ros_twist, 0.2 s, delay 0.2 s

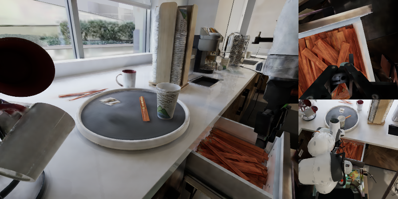R 291 42 270, -5 9 -99, 50 87 5, 51. Camera 430 458 515, 41 -81 -41, -88 -46 4

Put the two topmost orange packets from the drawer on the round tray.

twist: {linear: {x: 0.014, y: -0.053, z: -0.125}, angular: {x: -0.14, y: -0.11, z: -0.41}}
gripper: {position: 0.045}
